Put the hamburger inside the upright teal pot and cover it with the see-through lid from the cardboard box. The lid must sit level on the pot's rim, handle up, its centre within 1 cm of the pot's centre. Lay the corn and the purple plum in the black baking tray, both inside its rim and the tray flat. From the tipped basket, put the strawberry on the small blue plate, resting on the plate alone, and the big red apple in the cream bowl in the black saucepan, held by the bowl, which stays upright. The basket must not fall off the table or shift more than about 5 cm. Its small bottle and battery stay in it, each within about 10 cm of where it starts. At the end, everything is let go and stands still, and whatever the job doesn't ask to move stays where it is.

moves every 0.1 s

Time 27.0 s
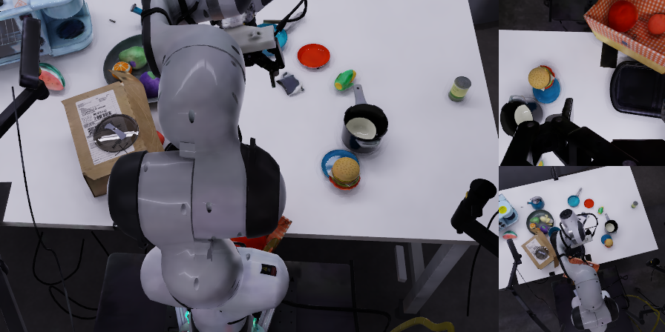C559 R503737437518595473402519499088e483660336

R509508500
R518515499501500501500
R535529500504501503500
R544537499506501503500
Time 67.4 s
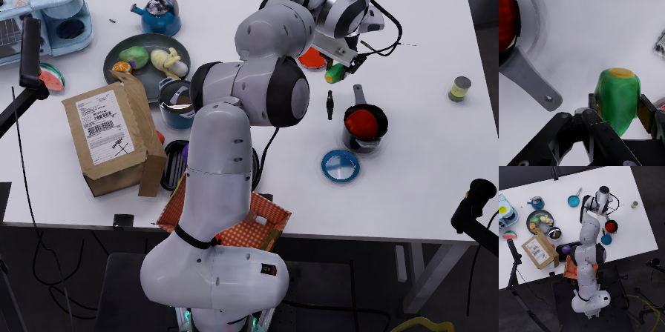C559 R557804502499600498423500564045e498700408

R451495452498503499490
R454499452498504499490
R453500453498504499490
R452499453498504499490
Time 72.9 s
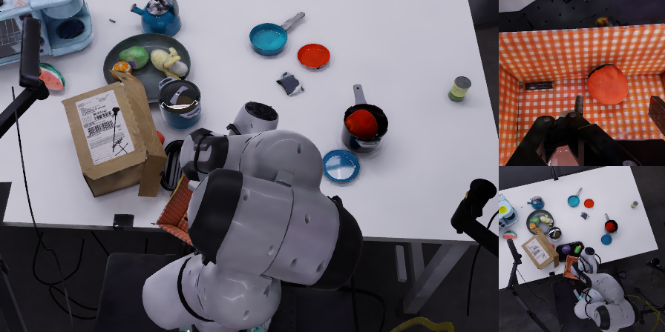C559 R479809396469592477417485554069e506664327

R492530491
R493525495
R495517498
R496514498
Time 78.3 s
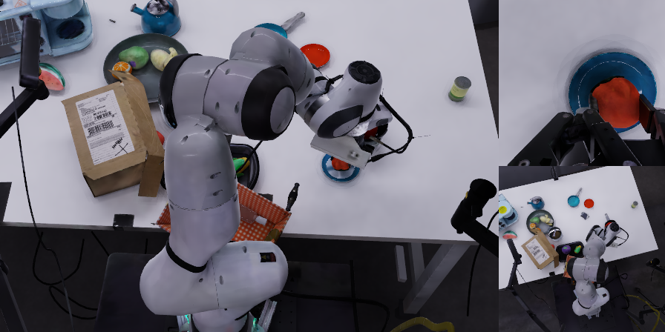C559 R560818443500600500413500549043e491676388

hold
hold
hold
R500500500500500500532
R500500500500500500532
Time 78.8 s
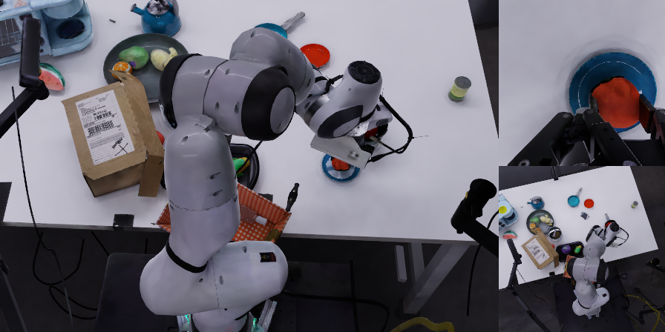C559 R560818443500600500413500549047e491676387

R500500500500500500532
R500500500500500500524
R500488500500500500515
R500476500500500500506
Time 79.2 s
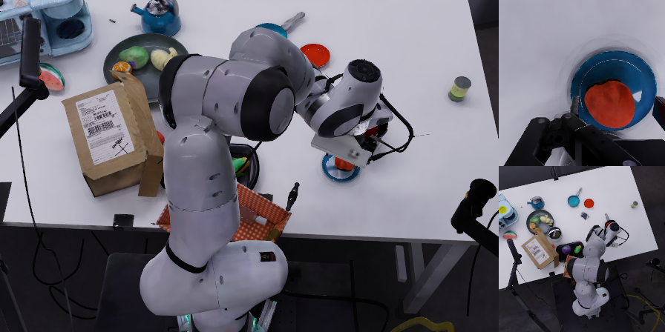C559 R560815443500600500413500549075e491674385

R498460500500500501513
R499453498500500501513
R499451498499500500510
R499453498
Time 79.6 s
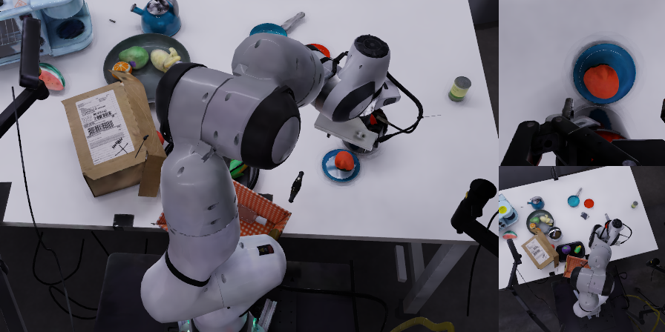C559 R560796443500600500413500549088e491667371

R499466499
R500477499
R501492499
R500498501
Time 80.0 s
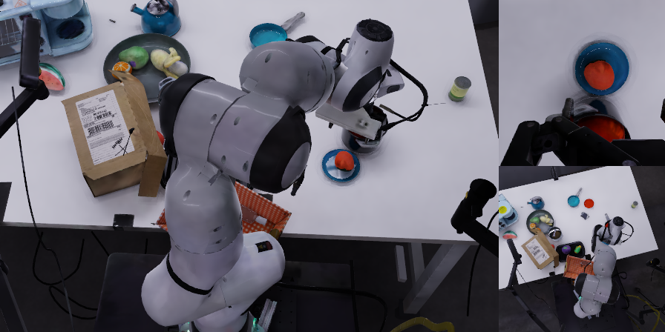C559 R560788443500600500413500549088e494664363

hold
hold
hold
hold
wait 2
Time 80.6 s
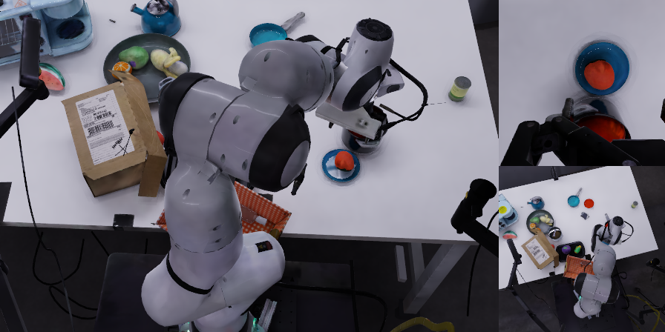C559 R560788443500600500413500549088e494664363

hold
hold
hold
hold
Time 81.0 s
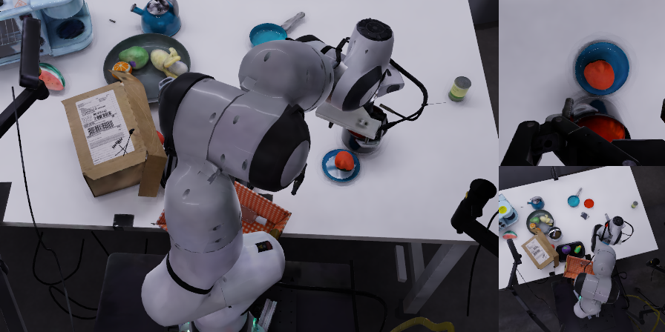C559 R560788443500600500413500549088e494664363

hold
hold
hold
hold
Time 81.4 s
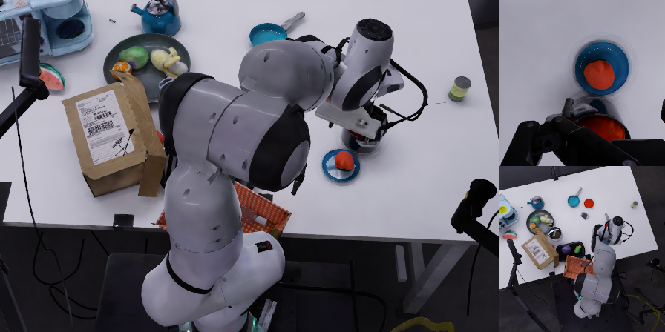C559 R560788443500600500413500549088e494664363

hold
hold
hold
hold
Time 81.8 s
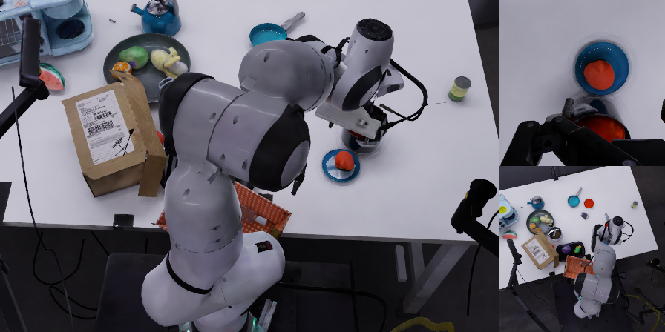C559 R560788443500600500413500549088e494664363

done
